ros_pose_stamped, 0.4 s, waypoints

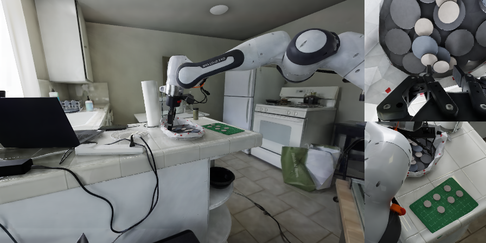R 800 155 42, 18 2 -98, -62 78 -10, 42. Camera 230 694 237, 65 -73 -21, -75 -67 -2
pose: {position: {x: 0.7996, y: 0.1548, z: 0.0420}, orientation: {x: -0.330, y: 0.939, z: -0.021, w: 0.089}}
gripper: {position: 0.0418}

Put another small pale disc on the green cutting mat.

pose: {position: {x: 0.8065, y: 0.1561, z: 0.0285}, orientation: {x: -0.330, y: 0.939, z: -0.019, w: 0.090}}
gripper: {position: 0.0412}
